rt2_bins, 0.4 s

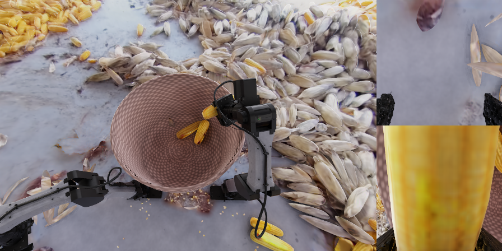R 257 -129 421, 58 38 -72, -61 -38 -70, 52. L -201 571 242, -15 25 -96, 87 50 -1, 78. Camera -130 -38 954, 50 3 -86, 2 -100 -2

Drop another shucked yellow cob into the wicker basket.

0 126 149 122 125 129 147 223 128 128 128 128 128 128 44
